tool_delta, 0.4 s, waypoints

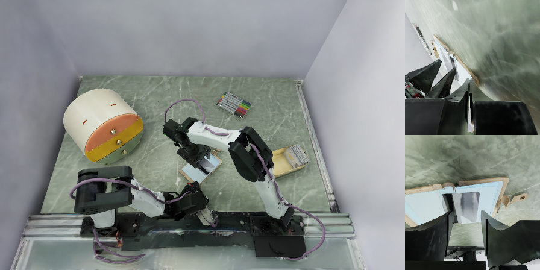R 36 922 436, 18 97 16, 64 -24 74, 44. L 15 934 335, 52 62 59, -41 79 -46, 0. Camera 948, 3 85 52, 100 -4 0

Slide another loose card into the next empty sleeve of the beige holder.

R498514500498501501501 L497510501494499501500
